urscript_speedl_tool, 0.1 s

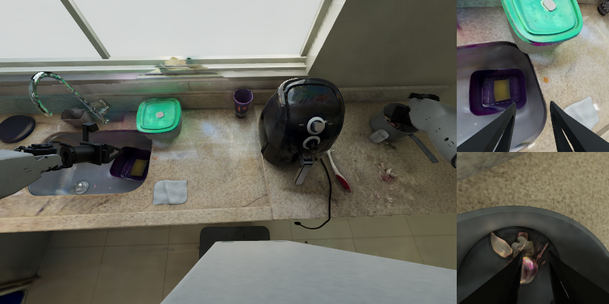R 838 702 487, 42 87 27, 83 -25 -51, 35. L -430 612 277, 37 80 47, 92 -27 -27, 47. Base. Head 0 65. Camera 736, 1 91 41, 100 -1 0

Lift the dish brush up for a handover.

speedl(in_tool([0.011, -0.034, -0.041, -0.04, 0.02, 0.00]), a=5) # right
rq_move(151) # right
speedl(in_tool([0.000, 0.000, 0.000, 0.00, 0.00, 0.00]), a=5) # left
rq_move(120) # left
set_base([0.000, 0.000, 0.00])
set_head([0.00, 0.00])
